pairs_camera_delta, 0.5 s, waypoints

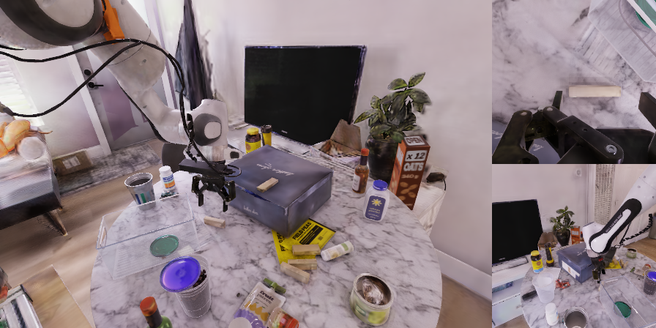R -110 147 807, -4 97 24, -92 -13 37, 88. Camera 575, -7 -88 -47

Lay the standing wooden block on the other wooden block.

position x=+2 y=+21 z=+16 rotation rx=+0.6 ry=-0.1 rz=-1.4 grip=-1
